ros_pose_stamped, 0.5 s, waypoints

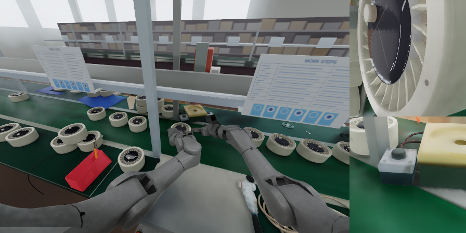R 635 -150 65, 80 34 -50, 37 -93 -3, 116. L 572 58 64, 82 27 -50, -48 -15 -86, 25. Base. Camera -116 26 643, 84 0 -54, 0 -100 0
right_pose: {position: {x: 0.6352, y: -0.1496, z: 0.0649}, orientation: {x: -0.852, y: -0.156, z: -0.488, w: 0.109}}
right_gripper: {position: 0.1161}
left_pose: {position: {x: 0.5717, y: 0.0577, z: 0.0642}, orientation: {x: -0.700, y: 0.512, z: -0.292, w: 0.403}}
left_gripper: {position: 0.0252}
base: {forward: 0.0000, left: 0.0000, turn_left: 0.000}

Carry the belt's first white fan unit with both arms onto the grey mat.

right_pose: {position: {x: 0.5813, y: -0.1746, z: 0.0752}, orientation: {x: -0.853, y: -0.143, z: -0.492, w: 0.100}}
right_gripper: {position: 0.1191}
left_pose: {position: {x: 0.5234, y: 0.0344, z: 0.0739}, orientation: {x: -0.690, y: 0.521, z: -0.301, w: 0.403}}
left_gripper: {position: 0.0258}
base: {forward: -0.0001, left: -0.0001, turn_left: 0.000}
